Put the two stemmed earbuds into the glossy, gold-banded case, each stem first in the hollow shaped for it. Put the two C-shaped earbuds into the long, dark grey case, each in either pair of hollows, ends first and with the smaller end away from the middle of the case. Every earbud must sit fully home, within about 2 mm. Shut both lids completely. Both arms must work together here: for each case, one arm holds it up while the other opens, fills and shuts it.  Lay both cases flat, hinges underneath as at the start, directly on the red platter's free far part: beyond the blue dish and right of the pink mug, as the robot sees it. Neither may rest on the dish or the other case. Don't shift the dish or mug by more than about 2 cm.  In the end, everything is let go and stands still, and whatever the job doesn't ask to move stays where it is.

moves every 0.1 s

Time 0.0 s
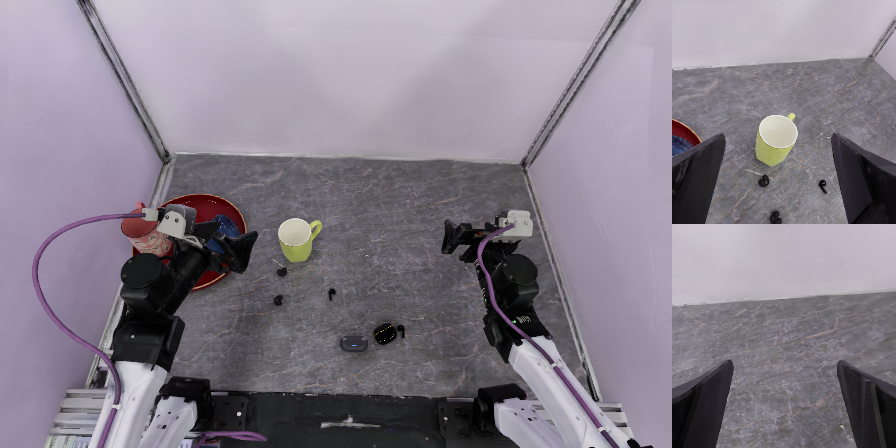C557 R570669365498501600599513502084 L451654354543502590588477459083

L503513507497503505462
L507526515494506510462
L507529517493506511472
L510534517492509513500
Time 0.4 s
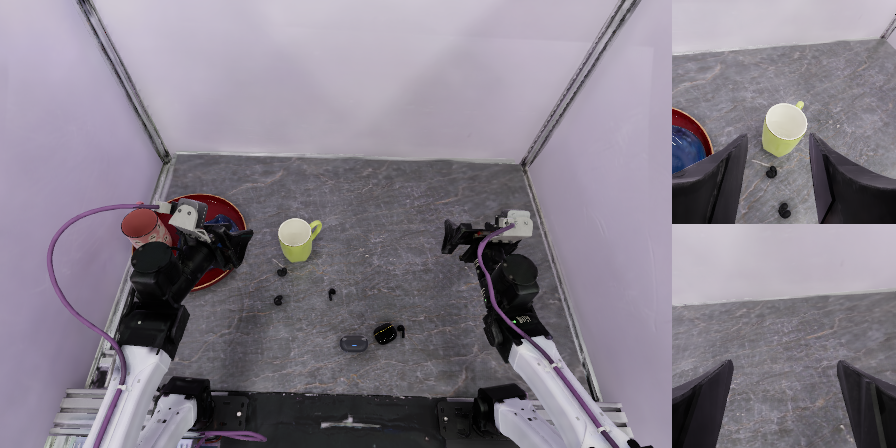C557 R570669365498501600599513502084 L451661357543510590589479459046

L512532514494511514500
L512523510497511513500
L514524511497513513500
L514526511497514514500
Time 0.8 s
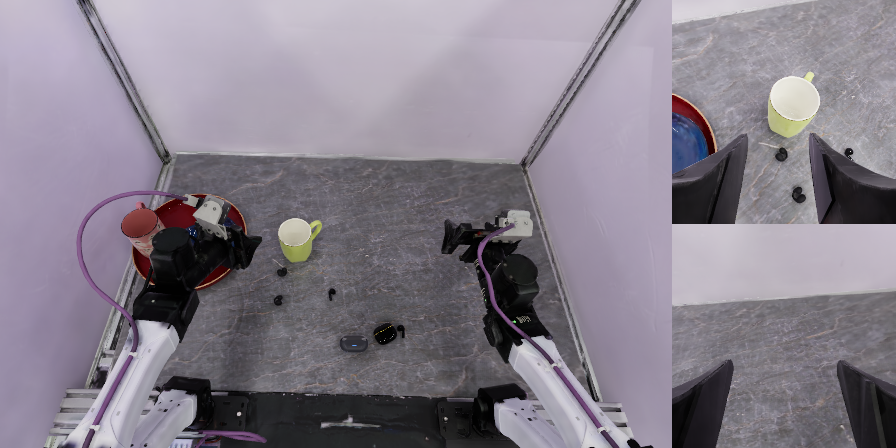C557 R570669365498501600599513502084 L454673362548526584588485455046

L513521510498514512500
L514522510498515512500
L514521509499516511500
L514516509500515510500
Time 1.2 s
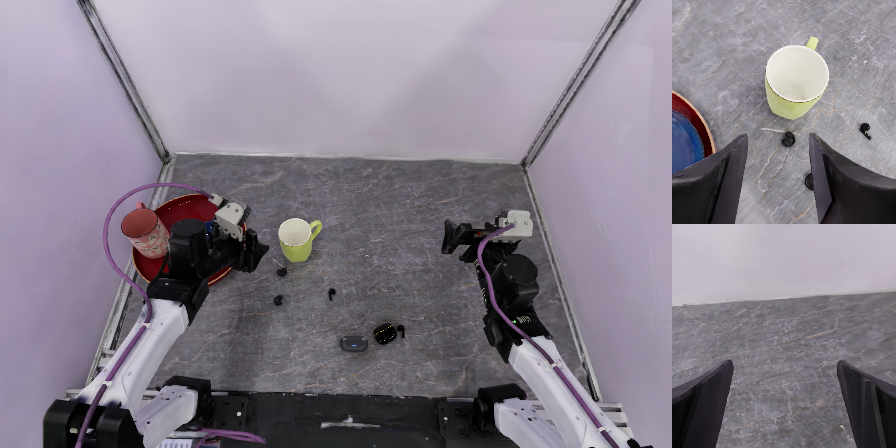C557 R570669365498501600599513502084 L456686364552539576584492446046

L515521508499516510500
L516522507499518510500
L515518507500517508500
L515523505499518507500
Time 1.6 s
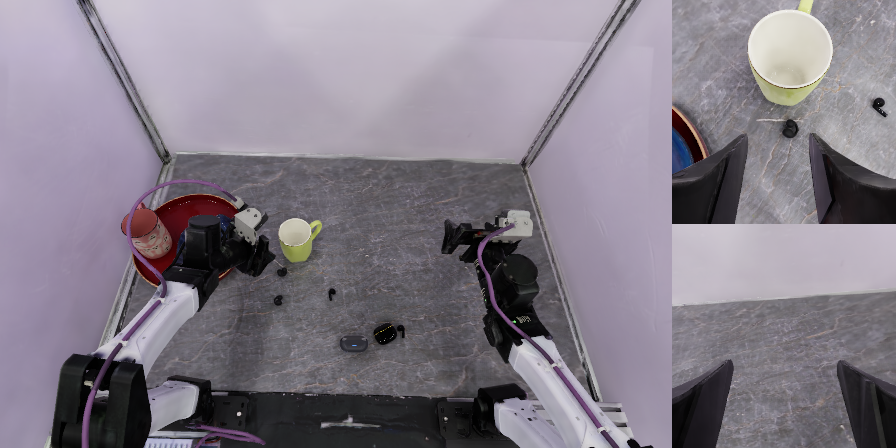C557 R570669365498501600599513502084 L459699365557551564576496435046

L515525503499518507500
L516523503500518506500
L515523503501516504500
L513518504502514502500
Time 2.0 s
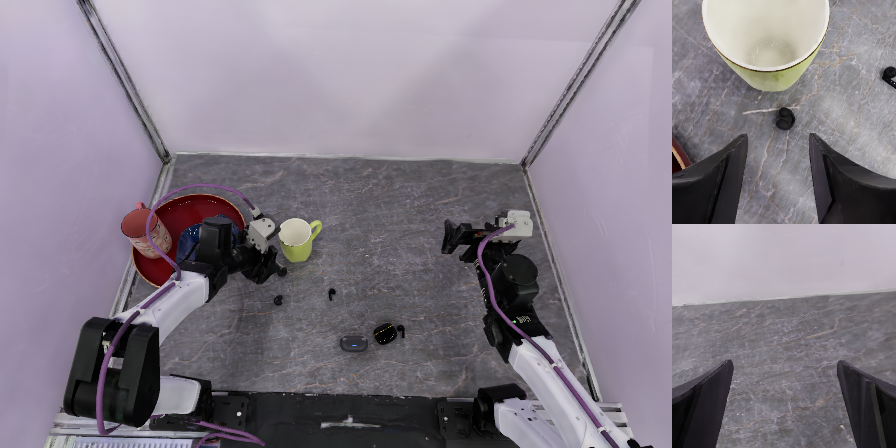C557 R570669365498501600599513502084 L461711364560560553568497427046

L511514505503512501500
L510508505504510500500
L510505505505508499500
L509503505505506498500
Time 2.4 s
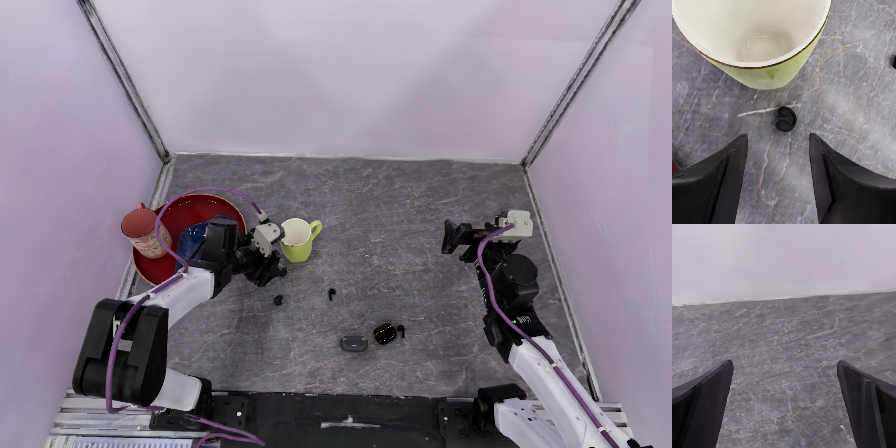C557 R570669365498501600599513502084 L462716365561562550564499423046

L508505503505505497500
L508507501503505497500
L507507500503504497500
L507505502503504497500
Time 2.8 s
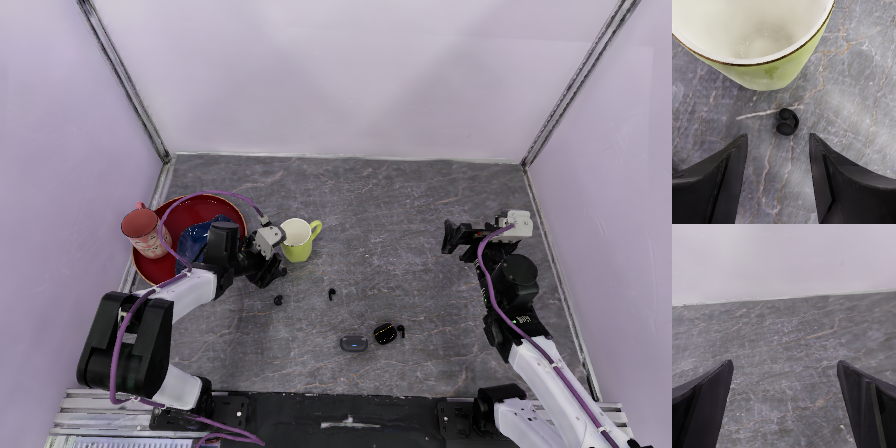C557 R570669365498501600599513502084 L462719365561561550563499423046

L507505501503504497500
L507504501502504497500
L507502501502504497500
L507499500502504497500
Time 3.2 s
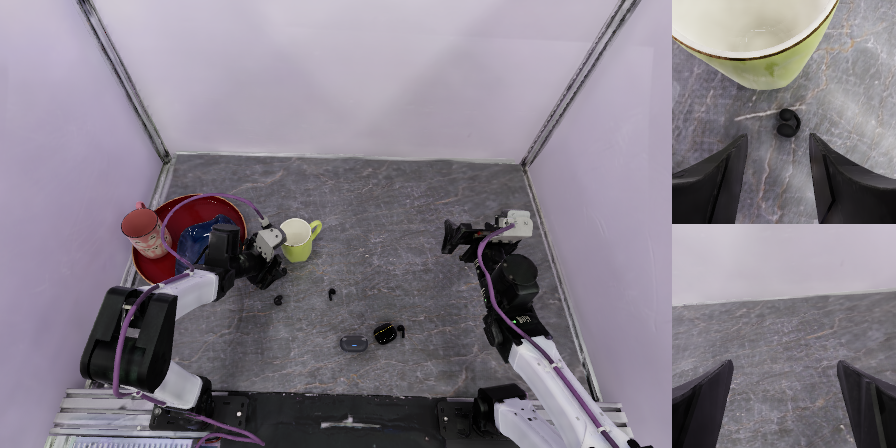C557 R570669365498501600599513502084 L463722366561561550563500423046

L507497500502504497500
L507497499502504497500
L507497499502504497500
L507497499502504497500
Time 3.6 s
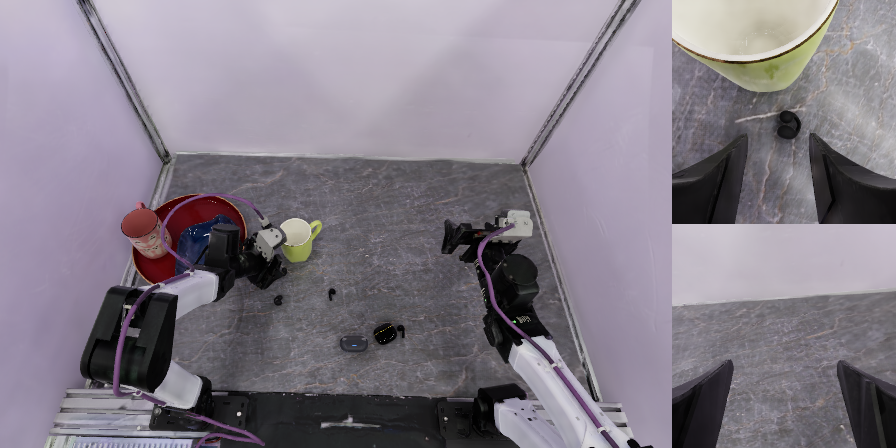C557 R570669365498501600599513502084 L463721366562560550563500422046

L506498499501504498500
L504499499501503498500
L502500499
hold
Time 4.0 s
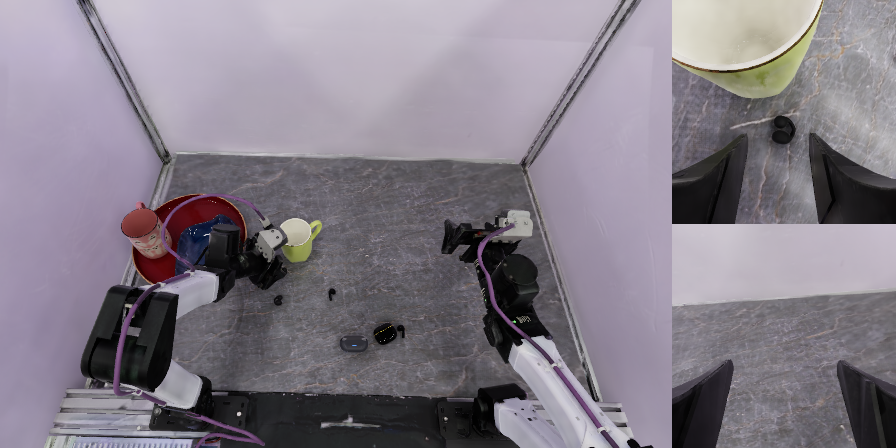C557 R570669365498501600599513502084 L464721365565558549560500420046

hold
hold
hold
L504503500499507501500
L508506500499515501500
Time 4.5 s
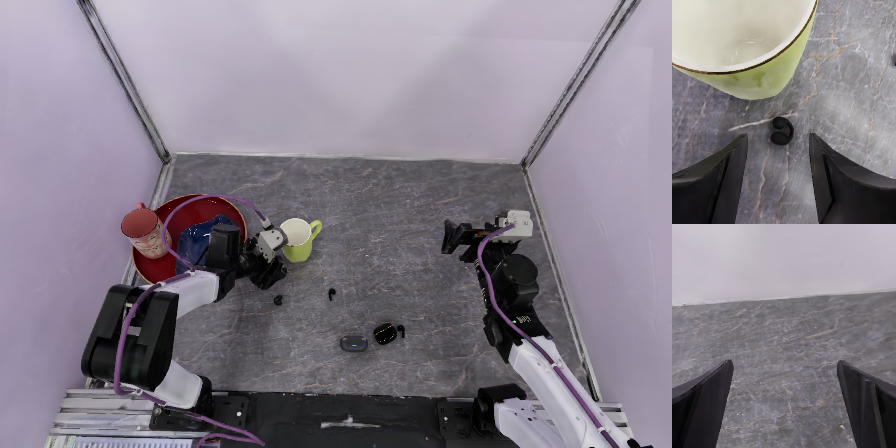C557 R570669365498501600599513502084 L465722365567558547558500418046

L508510501499514500500
L506508503501510500500
L503505502501505500500
L501503504502502499500
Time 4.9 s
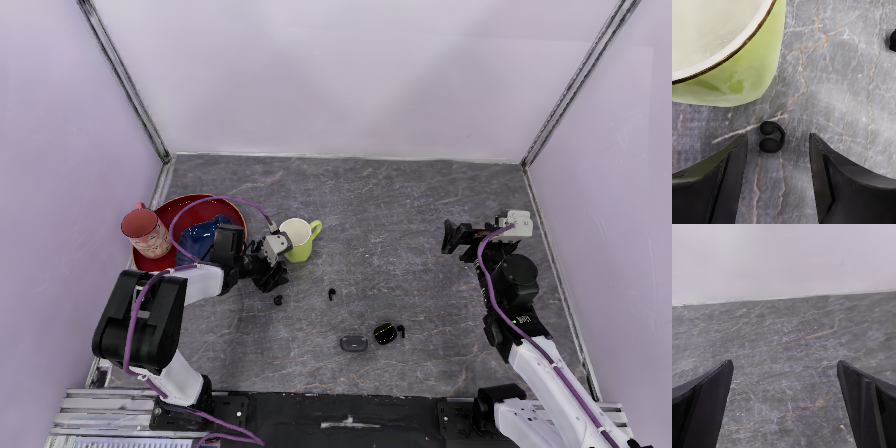C557 R570669365498501600599513502084 L467726364570560539549498413046

L500503505
L500503504
L499505503
L499506502
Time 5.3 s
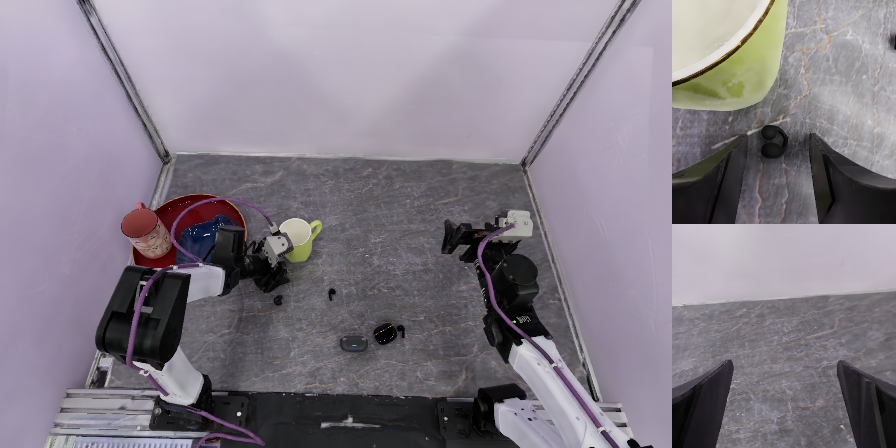C557 R570669365498501600599513502084 L467728365571558539548499412046

L499505501
L498503501
L498501501
L498501500
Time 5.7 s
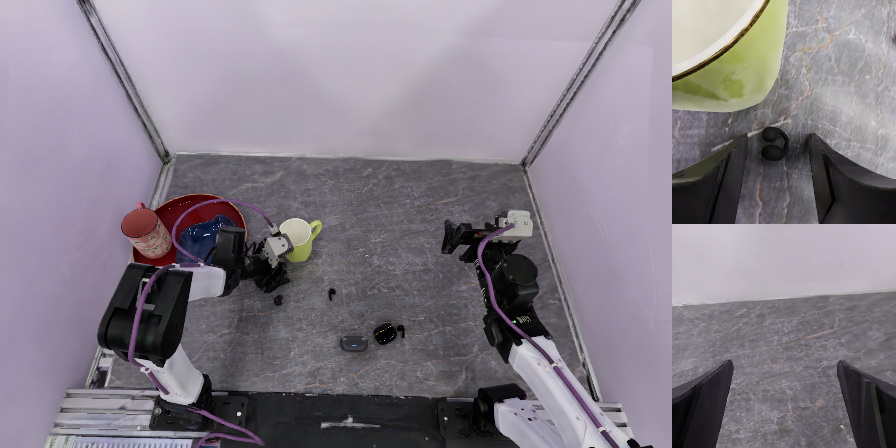C557 R570669365498501600599513502084 L467728365571558539548500412046

L498501500499500500494
L498501500499500500494
L498501500499500500488
L497501500499499501488
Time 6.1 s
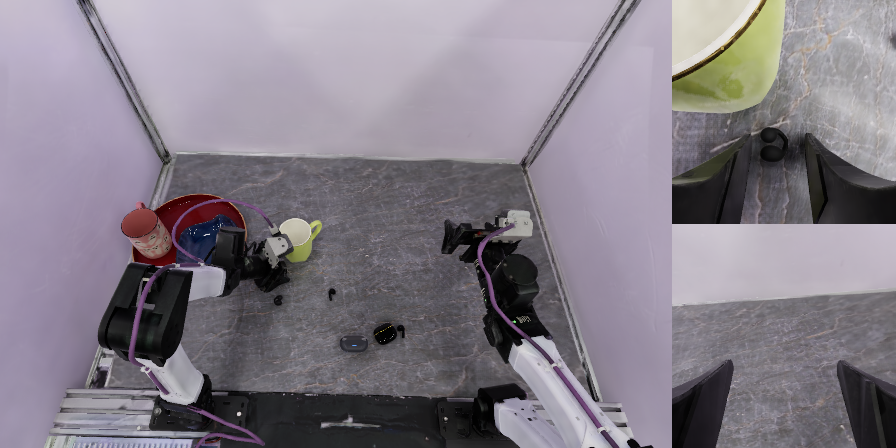C557 R570669365498501600599513502084 L468728365572557539548500412037

L497501501499499501488
L498501500499499501488
L498501500499499501488
L498501500499499501488
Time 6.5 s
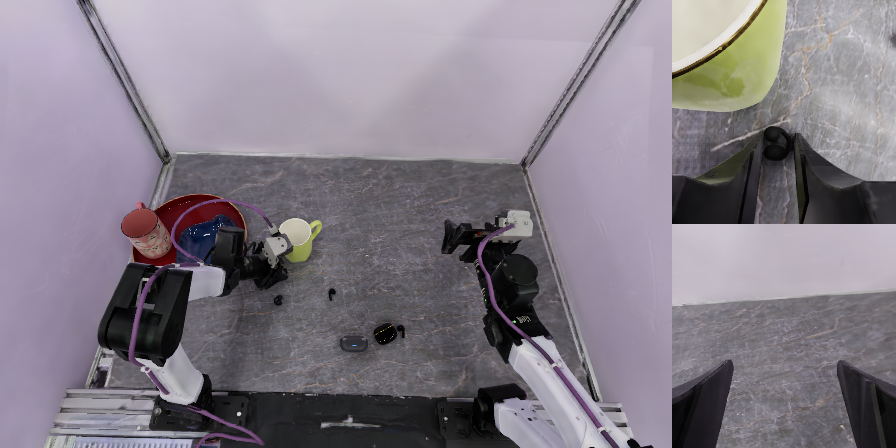C557 R570669365498501600599513502084 L467728365572557539548500412021

L498500501499499501488
L498501500499499501490
L498501500499499501494
L499500501499499501494
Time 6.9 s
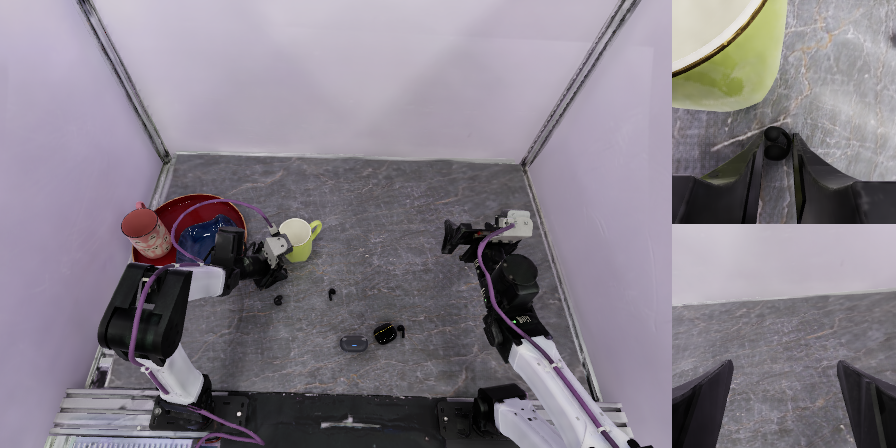C557 R570669365498501600599513502084 L467728365572557539548499412020

L499500501499499501494
L499501500499499501504
L499501501
hold
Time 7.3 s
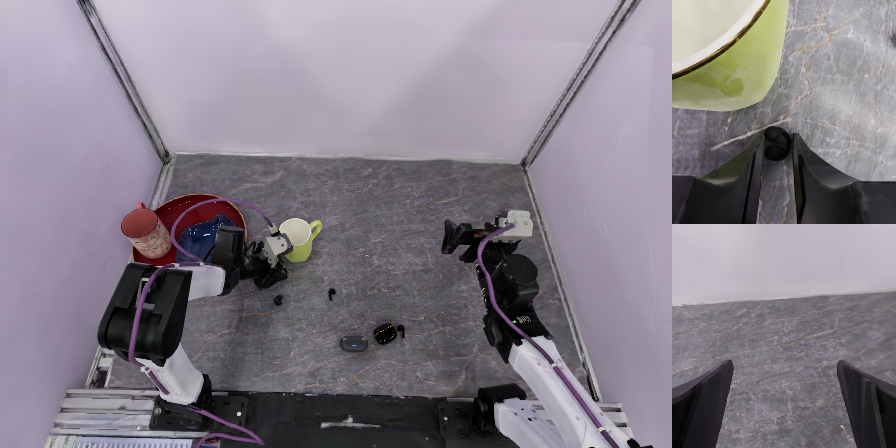C557 R570669365498501600599513502084 L467728365572558538548499412020

hold
L499488501
L499476501
L501464497500497501500
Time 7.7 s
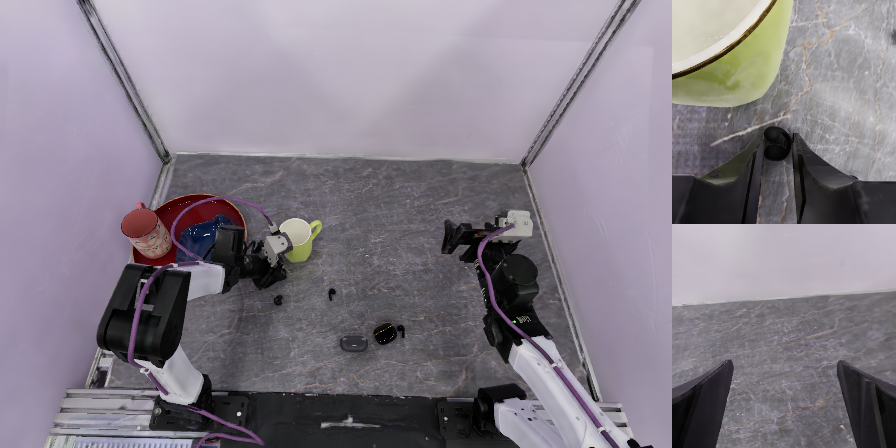C557 R570669365498501600599513502084 L466727364570561537549497413020

L504453496501494501500
L510448491499488501500
L514450485496482501500
L515458480494477500500
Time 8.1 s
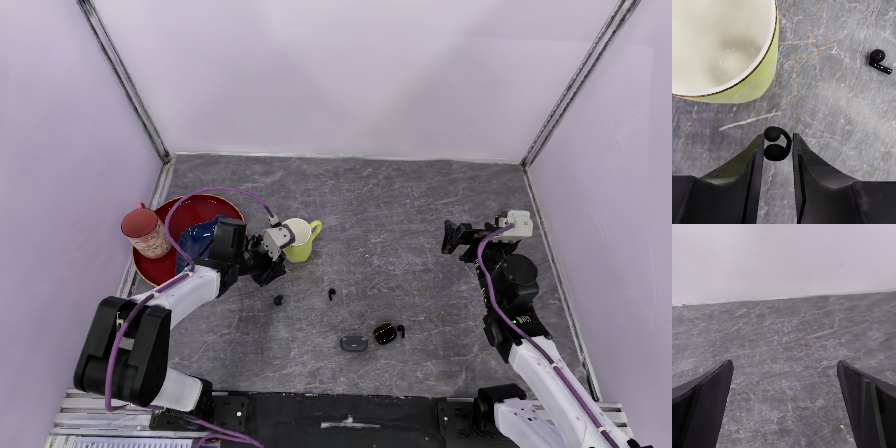C557 R570669365497501600599513502084 L468714361563564544558499418020

L510465480493472499500
L506470485493469498500
L505475488493467497500
L505477492494467496500
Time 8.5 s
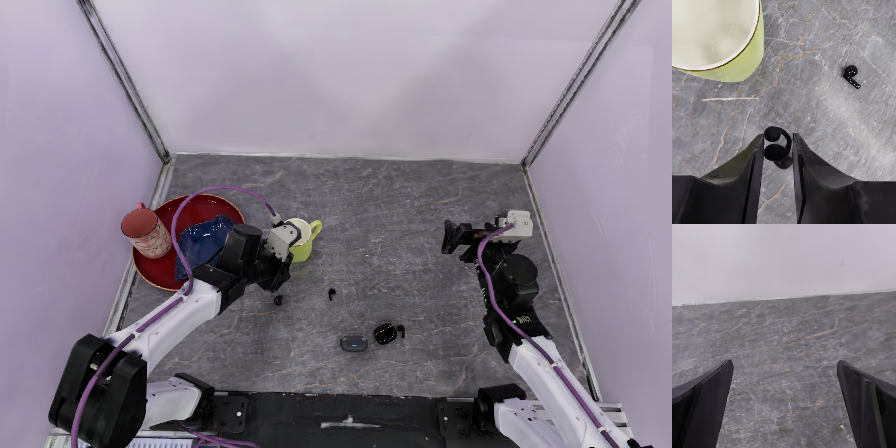C557 R570669365497501600599513502084 L471708354549569553576495436020

L507475497496467495500
L509473504498467495500
L512473508500466494500
L516477512501466495500
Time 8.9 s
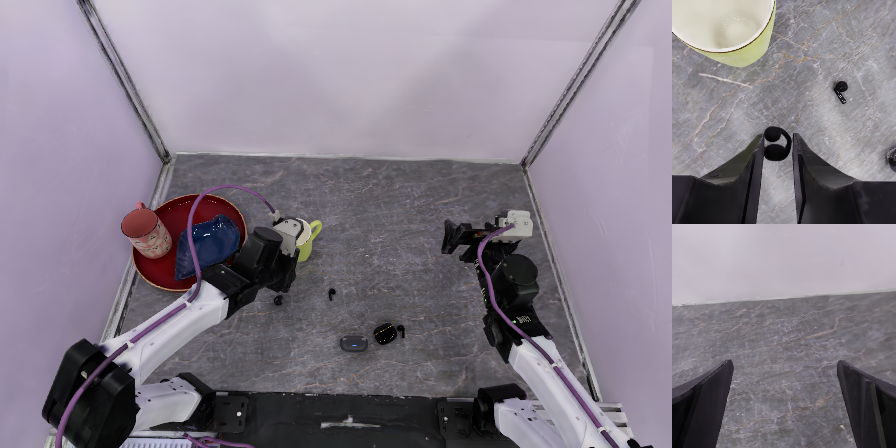C557 R570669365497501600599513502084 L473703352536572560589492456020

L519484515500466496500
L524494519500466498500
L527498522502465499500
L531503524505467500500
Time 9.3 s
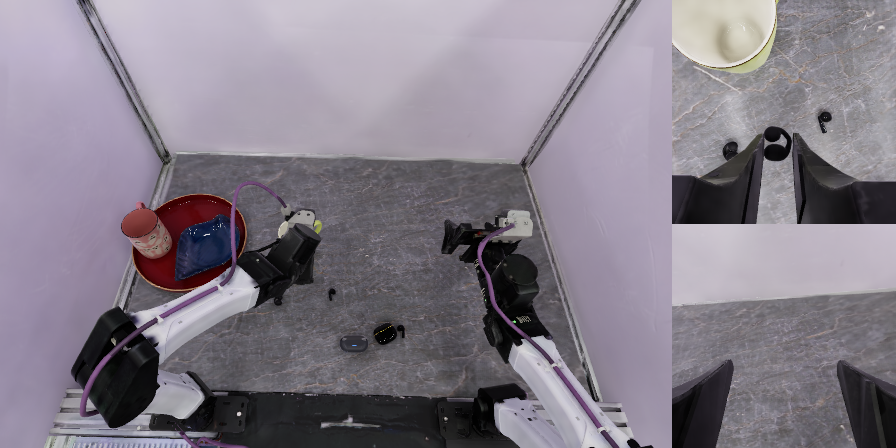C557 R570669365497501600599513502084 L481702356516574565598494482020

L533505524507469501500
L528504521508474501500
L528507519510477501500
L528510516512479502500
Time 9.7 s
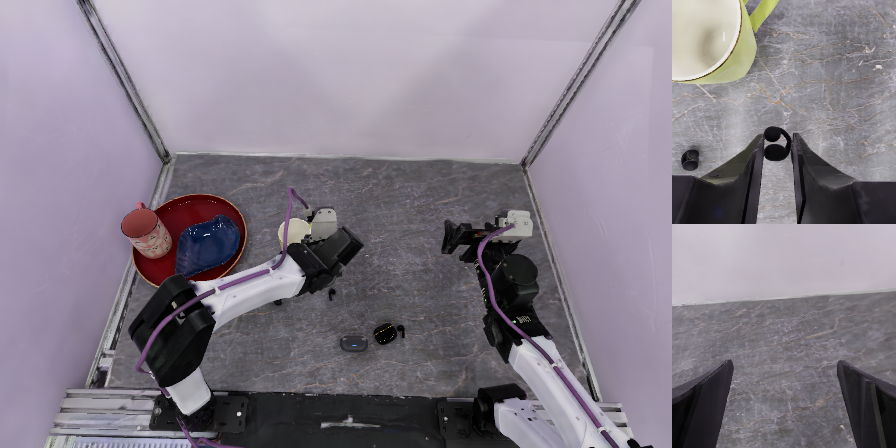C557 R570669365497501600599513502084 L493708361495572569600500507020

L532514516513481502500
L525510512511485501500
L521511510512487501500
L519510509512488501500
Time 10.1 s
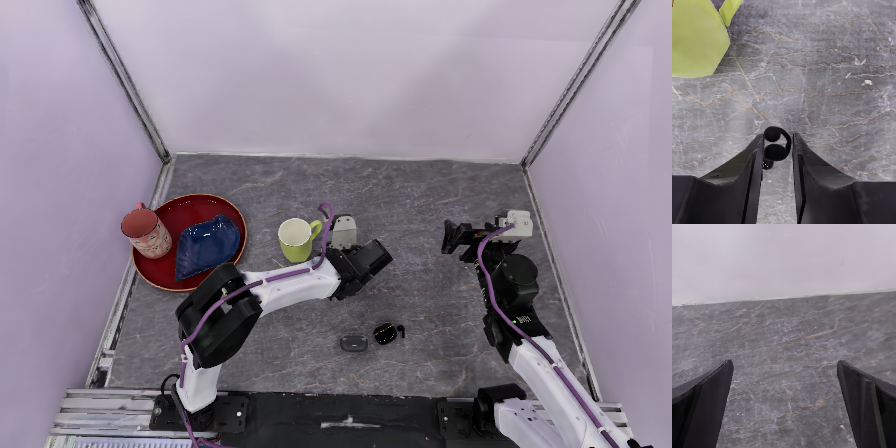C557 R570669365497501600599513502084 L501715363484567572598504519020

L521510511513489501500
L517508508510492500500
L512507504509494500500
L509504505509495499500
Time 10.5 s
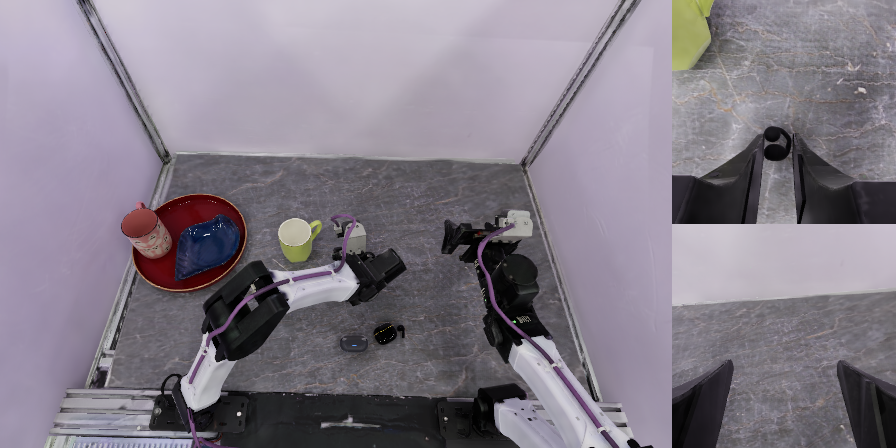C557 R570669365497501600599513502084 L505721364478563574597505525020

L510503506509496499500
L508502505508496499500
L508502505507497498500
L509499505507498496500
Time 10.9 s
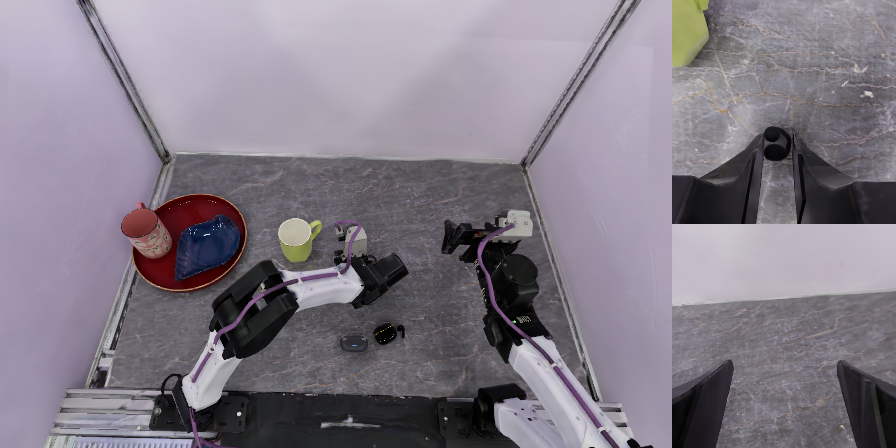C557 R570669365497501600599513502084 L505724364474561575596507527020

L509500505506499496500
L508502505506499496500
L507505504506499497500
L505507503505499498500
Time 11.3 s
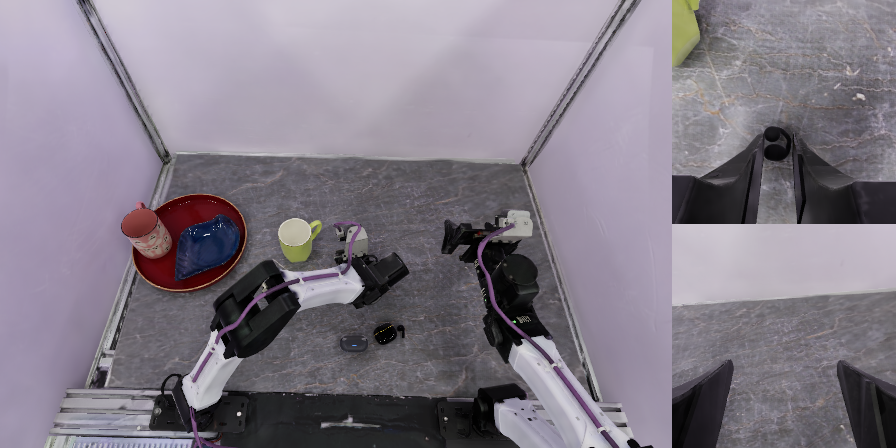C557 R570669365497501600599513502084 L507725365476561576596504528020

L503506502505499499500
L502504501504499499500
L502502500504499499500
L501501500504499500500
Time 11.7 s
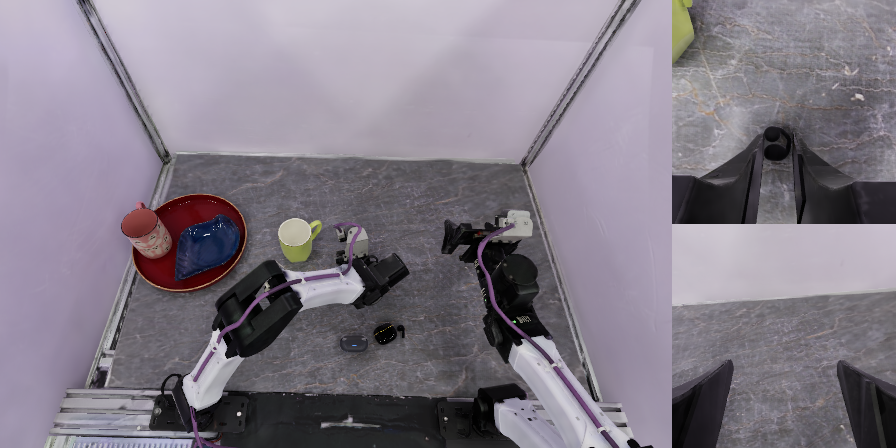C557 R570669365497501600599513502084 L507725365476561576596503528020

L501501500504499500500
L501501500504499500500
L501501500504499500500
hold
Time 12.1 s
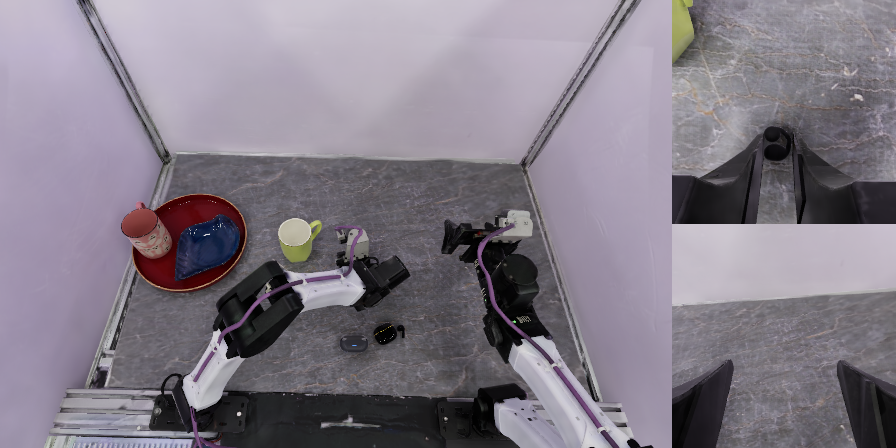C557 R570669365497501600599513502084 L507726365476559577596503528020

hold
hold
hold
hold
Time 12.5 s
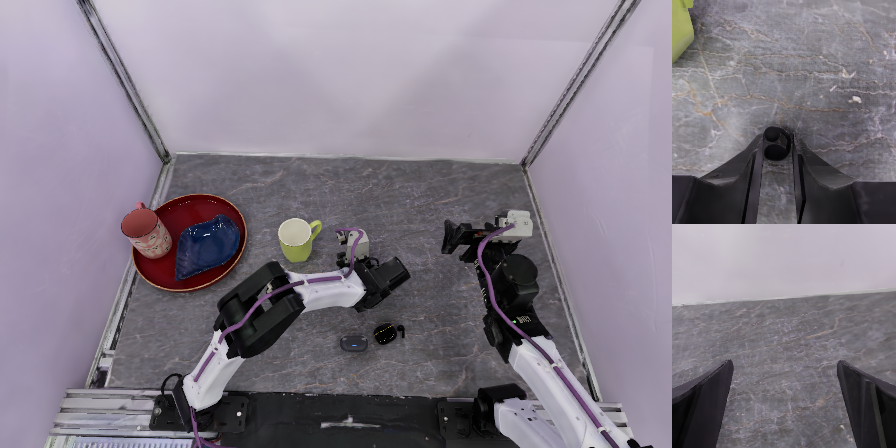C557 R570669365497501600599513502084 L507726366475557578596502529020

hold
L500503499
L500505499
L499507500
L500508500
L500507500
L501507500
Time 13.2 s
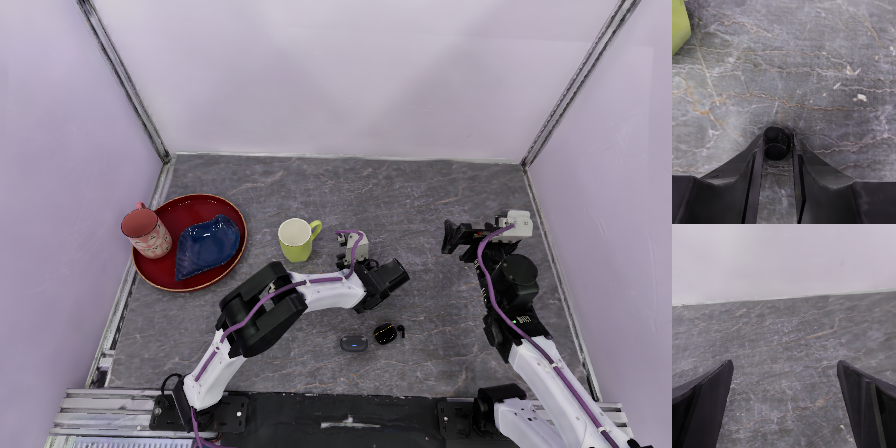C557 R570669365497501600599513502084 L507728365475557578596502529020

L500507500
L500507500
L500506500499500500514
L500506499498500500513
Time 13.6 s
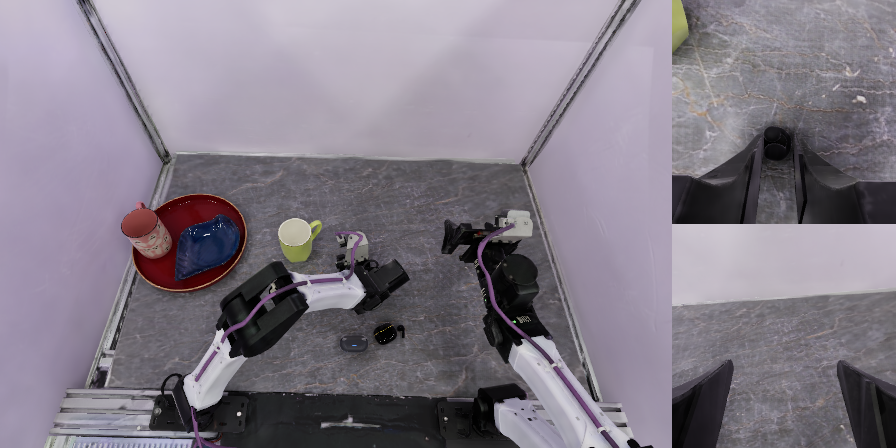C557 R570669365497501600599513502084 L507728366475557579596501529021

L500500500500500500511
L500500500
hold
hold
L500494500
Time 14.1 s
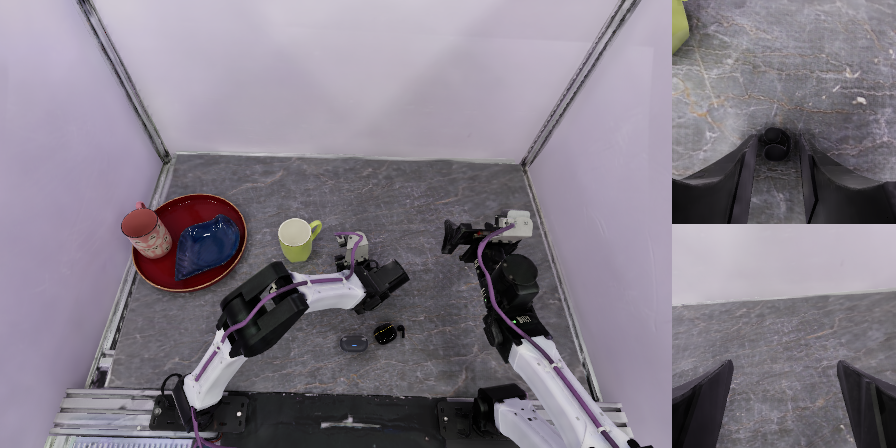C557 R570669365497501600599513502084 L507728366475556579596501529031

L500487500
L500480500
L500474499
L502455495
L505436492
L511435481502503497540
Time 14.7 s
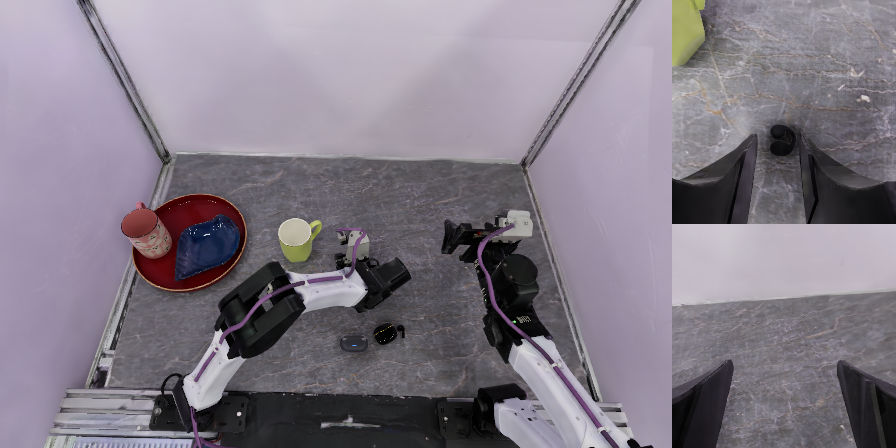C557 R570669365497501600599513502084 L507723365473557578596505529036

L514443468502505496540
L512459458502506498540
L507474453500506500514
L501483453500505501510
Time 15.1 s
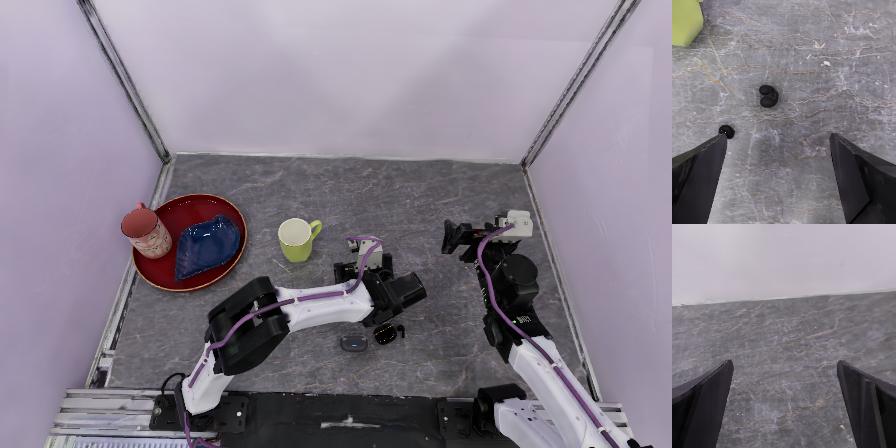C557 R570669365497501600599513502084 L513713352481556581598502521081

L497484454501504501500
L496480455502504500500
L496478455503505499500
L494477455503505499500
